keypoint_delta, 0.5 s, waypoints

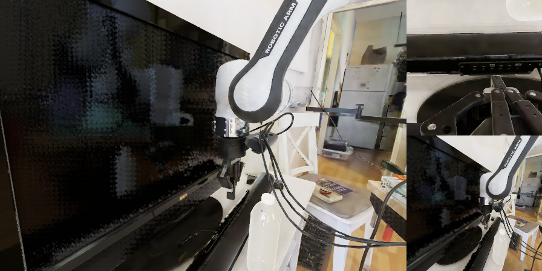R 86 277 499, 5 100 -2, -51 0 -86, 0. Camera 410, 1 22 98, 100 -4 0

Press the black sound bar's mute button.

R501521499501499504497499497
